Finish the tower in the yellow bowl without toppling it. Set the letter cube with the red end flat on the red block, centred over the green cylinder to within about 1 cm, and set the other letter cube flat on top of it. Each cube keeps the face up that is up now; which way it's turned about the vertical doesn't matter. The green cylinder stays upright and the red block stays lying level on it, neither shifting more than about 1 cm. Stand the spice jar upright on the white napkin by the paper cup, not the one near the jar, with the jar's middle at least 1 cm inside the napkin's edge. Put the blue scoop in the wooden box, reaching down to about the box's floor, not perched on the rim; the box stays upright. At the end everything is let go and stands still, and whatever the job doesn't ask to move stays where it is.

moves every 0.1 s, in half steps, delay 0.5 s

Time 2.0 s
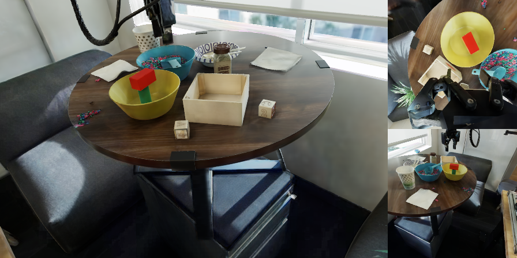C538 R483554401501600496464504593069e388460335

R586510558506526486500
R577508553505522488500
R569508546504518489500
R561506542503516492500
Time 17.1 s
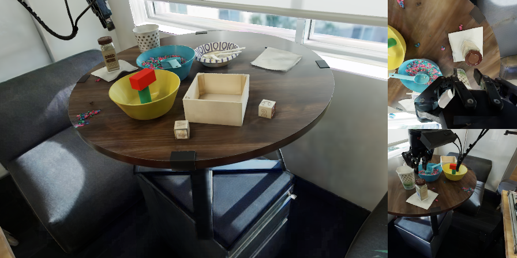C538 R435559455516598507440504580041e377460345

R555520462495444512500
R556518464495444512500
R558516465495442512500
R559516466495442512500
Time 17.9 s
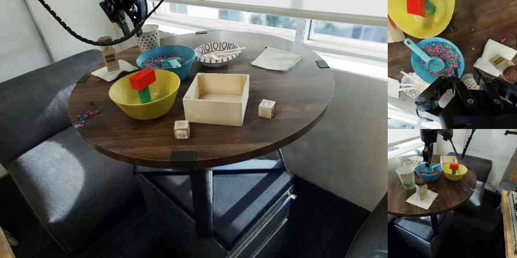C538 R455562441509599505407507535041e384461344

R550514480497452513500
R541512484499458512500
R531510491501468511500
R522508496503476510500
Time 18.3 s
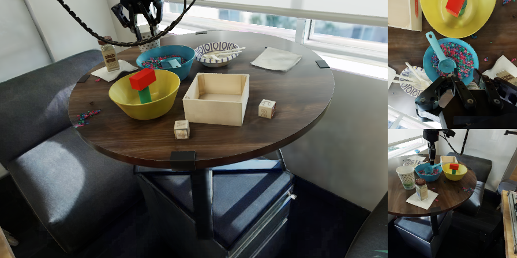C538 R466564435506600501401506508041e388464345

R517506498503482510500
R513506498503484510500
R511506499503486510500
R511506499504488509500
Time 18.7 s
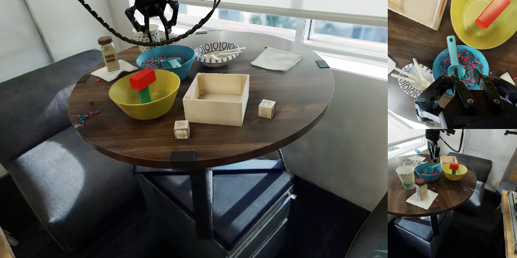C538 R474565430504600499401504487041e393466346

R511506499504488509500
R506504499504490509500
R501504502504492509500
R496502506504494509500
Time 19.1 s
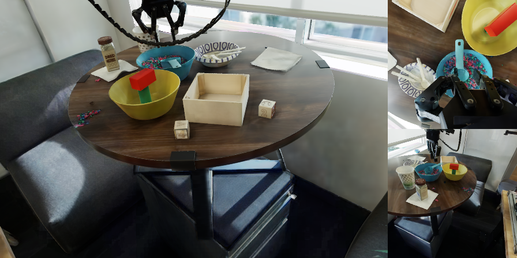C538 R478566428503600498402503479041e395467346

R495502507504496507500
R493502508504496507500
R493502508504496507500
R495502507505498506500
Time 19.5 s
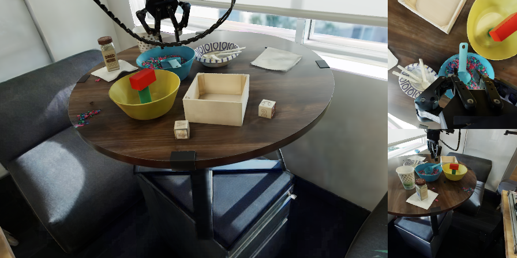C538 R480566427503600498403503476041e396468346

R497502504504498505500
hold
hold
hold
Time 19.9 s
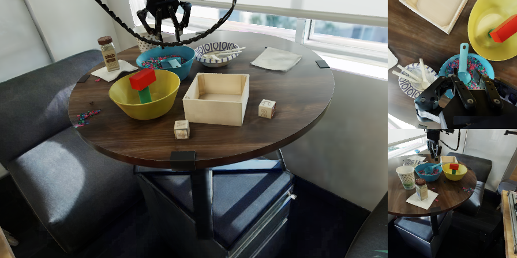C538 R479566428502600498403501474041e396468346

hold
hold
hold
hold
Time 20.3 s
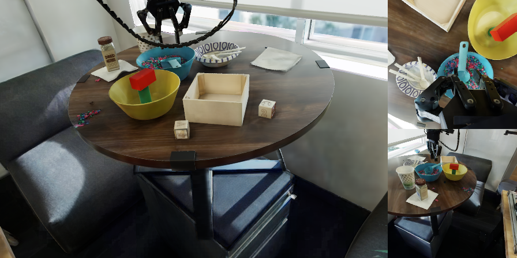C538 R479567428500600500404500474041e397468346

R502522499
R504538498
R505550497
R507552496
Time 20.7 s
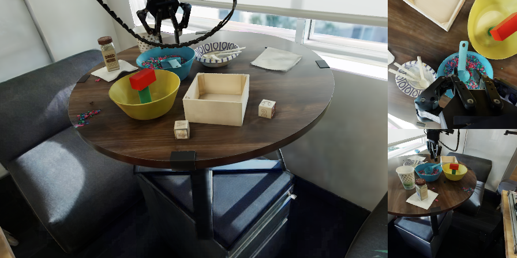C538 R479567428500600500404500473041e397469346

R505548497
R505538496
R503530496
R502524495
R502518495
R502518495
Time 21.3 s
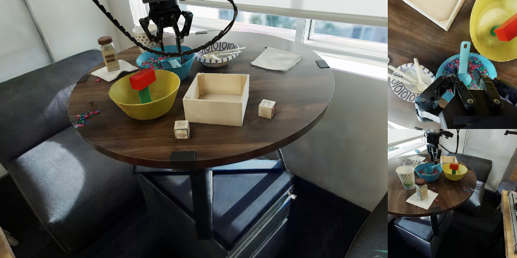C538 R479574428499600499404499474041e399471348

R502520495
R502520495
R502516495
R502512495
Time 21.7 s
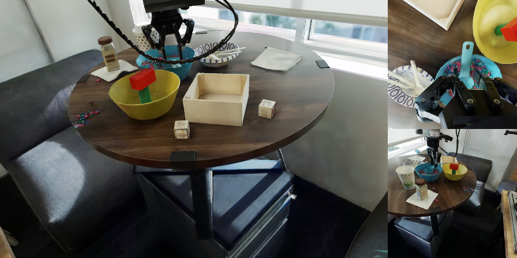C538 R479577428499600499404498474041e400472348

R502508495
R502506495
R501504493
R501500493
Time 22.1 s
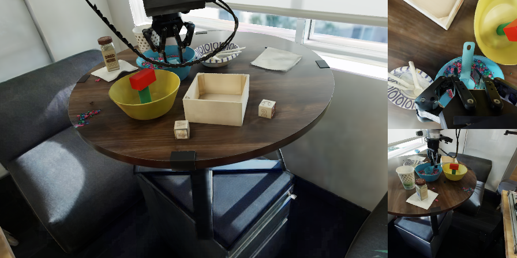C538 R479579428498600500404498474041e400472349

R499498494
R499494494
R499494494
R498494496
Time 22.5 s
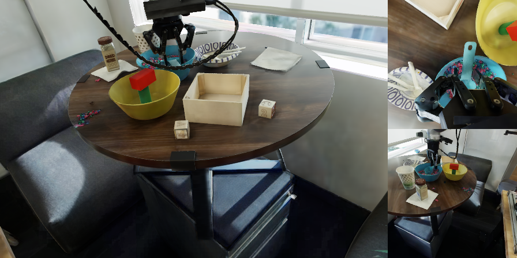C538 R480580429499600500403499474041e401472349

R498496496
hold
hold
hold
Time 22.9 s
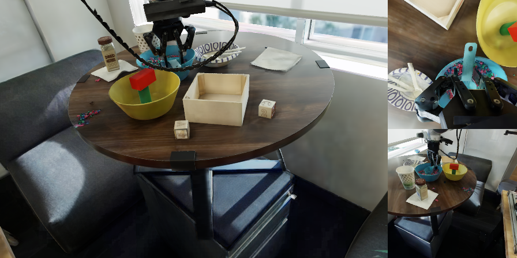C538 R480580428500600501403500474041e400472348

hold
hold
R501500502498500501460
R501500502498500501460
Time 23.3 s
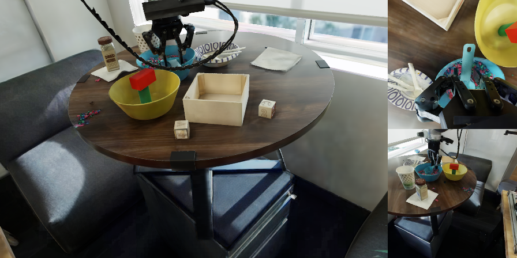C538 R479580428500600501403500474041e400471348

R501500502498500501463
R503500501500500500472
R503500501500502500479
R503500501500502500479
R503468501500502500479
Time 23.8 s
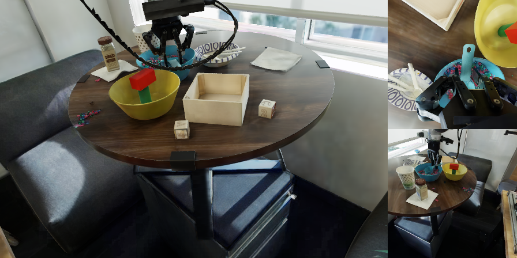C538 R479580428500600500404500473028e400471348

R501438502
R514408482498496501490
R525390461498492501490
R539416439499488503490
R549448423501486502490
R552480416502486504490
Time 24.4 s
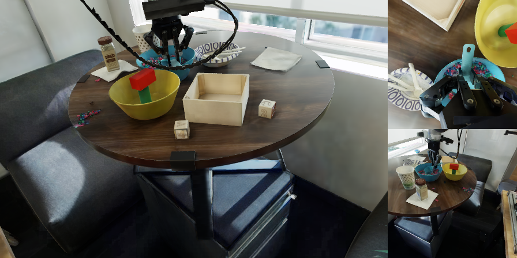C538 R480578428500600500404501473021e399470347

R535498440502490504490
R530506443501488506490
R528506444503488505490
R537506435503486505490
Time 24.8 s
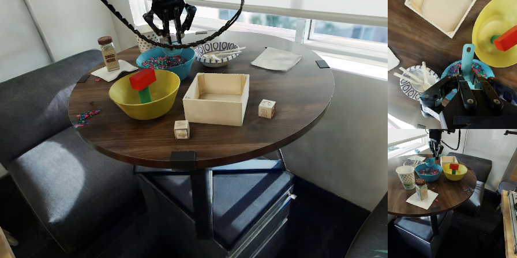C538 R485564421502600499405501469021e398468344

R528506448503490505490
R531506445504490505490
R531508445504488505490
R533508444504488505490
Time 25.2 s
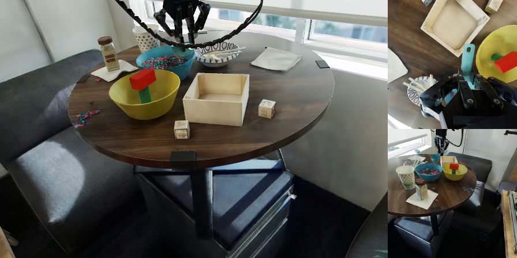C538 R493564411502600498407501464021e399467341

R528508453505490506490
R525508461505492506490
R519508471507494505490
R516508479507494505490
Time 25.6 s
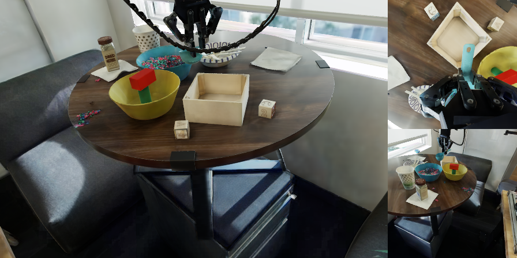C538 R499564401502600498409501459021e401467339

R514508484507496505490
R513508489507496505490
R511508495507498505490
R512508496507498505490
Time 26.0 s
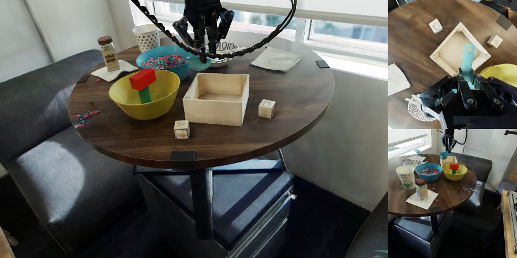C538 R505564391502600497411500454021e402467336

R512506496507498505490
R513506496506498504490
R512504501506498504490
R510504506506498504490
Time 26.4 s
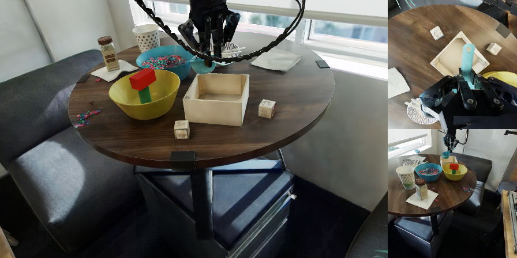C538 R507564388502600497412500453021e403467335

R507504510507498505490
R505504511507500505490
R505504511507500505490
R505504511507500505490
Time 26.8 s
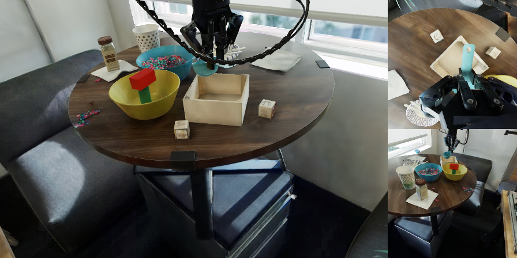C538 R508565385502600497412500452021e403467335

R504504509506500504490
R504502507
R501502506
R498500505
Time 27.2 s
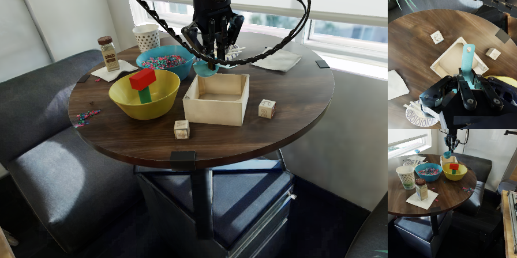C538 R508565386501600498413500452021e404468335

R497498504
R496498502
hold
hold
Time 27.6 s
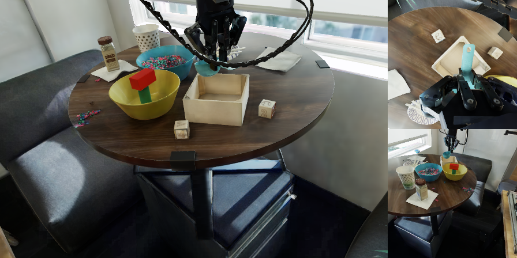C538 R509565386500600500412500452021e405468335

hold
hold
hold
R499518498
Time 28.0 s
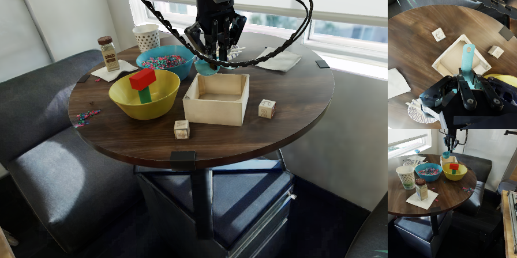C538 R509566387499600500413499451021e406469335

R501536497
R501558497503498501490
R502574499505498502490
R502578504516498505490
R501572506521500507490
R503554505519500506490
R504542503519500506490
R503534505521500506490
R504530507520500504490
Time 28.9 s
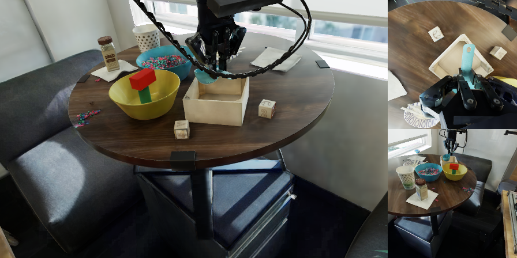C538 R508574387496600502413498451021e407471335

R504528505517500503490
R502528504514498502490
R503528505513498503490
R503528505513500503490
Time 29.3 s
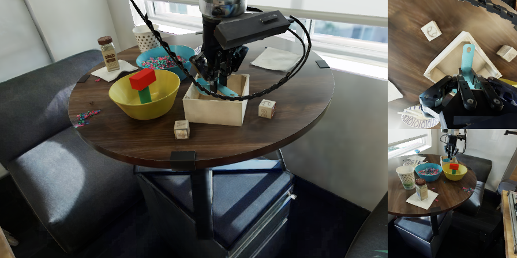C538 R508581387490599514413498451021e411473334

R504524505510500502490
R505520502506500499490
R506518504
R506514504
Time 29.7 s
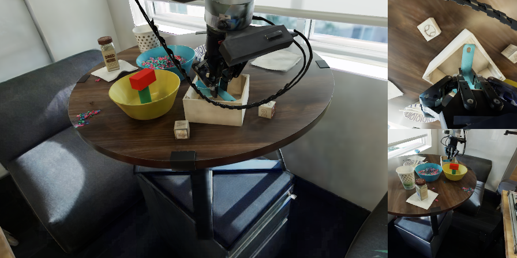C538 R508583388487597520413498451021e413474332

R507510505
R506510504
R506508504
R506508504
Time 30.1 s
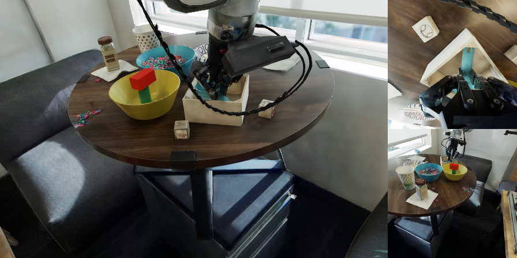C538 R507586387485596524413498451021e415475332

R505508502
R502508499
R499504498
hold
R497502499
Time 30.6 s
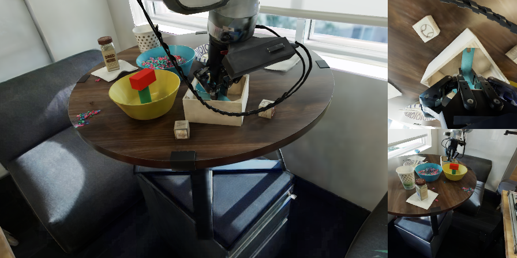C538 R508586388485596524413499451021e415476332

R496502497
R496502497
R496502497
R496502497
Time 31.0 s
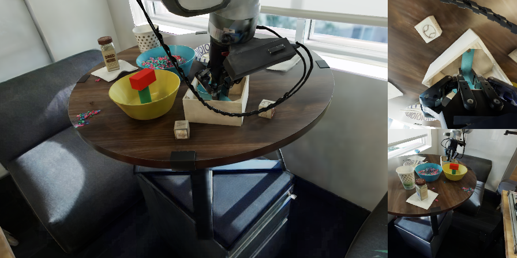C538 R509587388486596524413500451021e415476332

R496502497500500500517
R496502497500500500517
R496502497500500500517
R497498499500500500509
R501460502
R501426502
R503414501500512500500
R500416500499526503500
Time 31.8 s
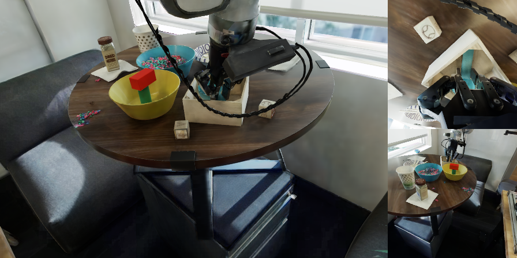C538 R508588388486596524413500451038e415476332

R500436496496542506519
R500458491495550509519
R501476488495554509516
R504484489495556507506
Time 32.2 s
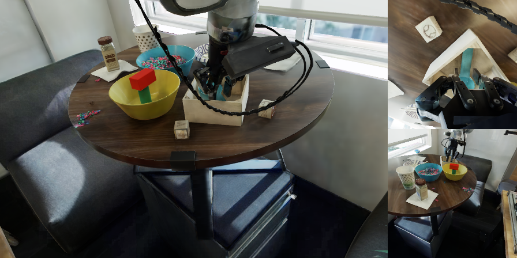C538 R509583388488596525413502451038e413474331

R509488491495558504500
R512490492495560504500
R512490492495560504500
R513490491495560504500
